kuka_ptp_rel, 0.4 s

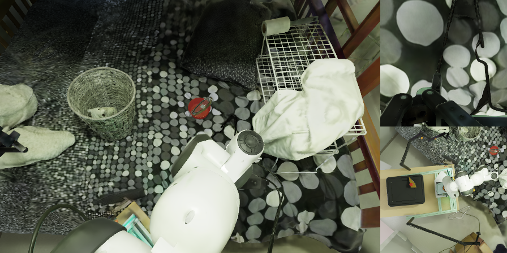R joints 21 1 -10 -147 9 155 -41, 467 99 181, 8 8 -99, -69 72 0, 72. Camera 183 31 1011, 32 32 -89, 71 -71 0

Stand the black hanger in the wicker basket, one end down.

PTP_REL {A1 -0.51, A2 1.14, A3 -0.20, A4 -3.40, A5 3.43, A6 4.31, A7 -4.22}
GRIP(71.9)
